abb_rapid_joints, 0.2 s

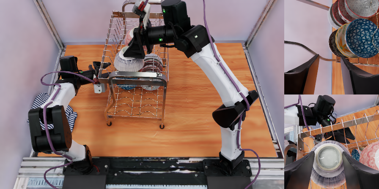R joints 40 114 139 -46 -40 -3, 319 100 423, 14 95 -28, 96 -20 -19, 50. L joints 8 85 52 -6 68 100, 390 211 211, 41 -88 -23, -49 0 -87, 42. Camera -189 30 962, 51 3 -86, 1 -100 -3
T_ROB_R: MoveAbsJ [39.7,113.8,139.2,-46.1,-39.9,-2.8], vmax, fine, tool0;
T_ROB_R: g_MoveTo 50.4;
T_ROB_L: MoveAbsJ [7.5,84.7,52.4,-5.5,68.1,100.4], vmax, fine, tool0;
T_ROB_L: g_MoveTo 42.2;

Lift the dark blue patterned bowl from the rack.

T_ROB_R: MoveAbsJ [41.8,110.7,139.4,-49.5,-37.5,-12.2], vmax, fine, tool0;
T_ROB_R: g_MoveTo 10.1;
T_ROB_L: MoveAbsJ [2.2,88.5,52.1,-6.1,61.5,97.4], vmax, fine, tool0;
T_ROB_L: g_MoveTo 41.9;
